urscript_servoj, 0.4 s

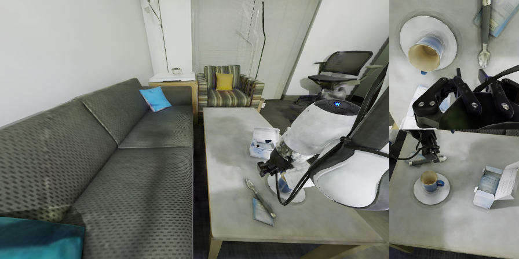R joints 24 73 -10 -107 -5 194 28, 537 125 89, 24 -4 -97, 5 100 -2, 40. Camera 266 471 521, 83 -13 -54, -17 -99 -2
servoj([0.4157, 1.2724, -0.1689, -1.8753, -0.0906, 3.3940, 0.4952])
rq_move(139)

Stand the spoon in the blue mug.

servoj([0.4255, 1.2726, -0.1005, -1.9750, -0.1750, 3.4162, 0.4212])
rq_move(142)
